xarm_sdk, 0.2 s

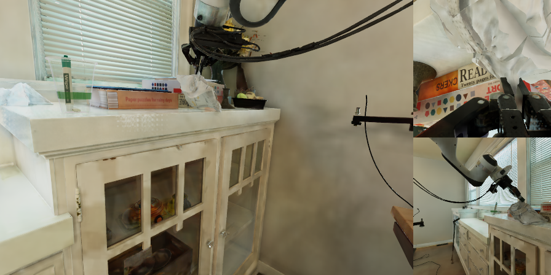R 746 -140 131, 43 -51 -75, 77 64 0, 9. Camera 396 509 63, 42 -89 -20, -90 -44 6
arm.set_servo_cartesian([746.0, -140.4, 130.7, 179.8, 41.7, 129.9])
arm.set_gripper_position(89)

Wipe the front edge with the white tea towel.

arm.set_servo_cartesian([753.7, -106.4, 120.2, 179.8, 42.2, 129.4])
arm.set_gripper_position(2)
